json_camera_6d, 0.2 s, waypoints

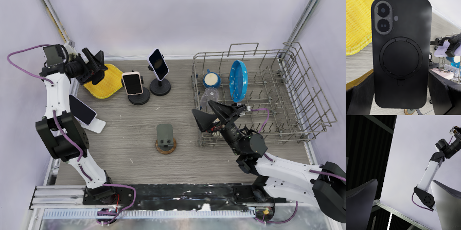R 101 -24 726, -55 -83 -5, -45 24 86, 86. L -318 -182 957, 35 -35 87, 77 -42 -48, 76. Camera 968, -1 -50 -87
{"right": {"position": [0.101, -0.024, 0.726], "rotation": [0.701, -0.497, 0.511, -0.452, 0.245, 0.858], "gripper": 0.086}, "left": {"position": [-0.318, -0.182, 0.957], "rotation": [-0.528, -0.840, -0.122, 0.773, -0.416, -0.479], "gripper": 0.076}}

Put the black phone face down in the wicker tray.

{"right": {"position": [0.096, -0.015, 0.753], "rotation": [0.720, -0.470, 0.511, -0.411, 0.304, 0.859], "gripper": 0.087}, "left": {"position": [-0.348, -0.186, 1.008], "rotation": [-0.386, -0.909, -0.157, 0.900, -0.335, -0.277], "gripper": 0.035}}
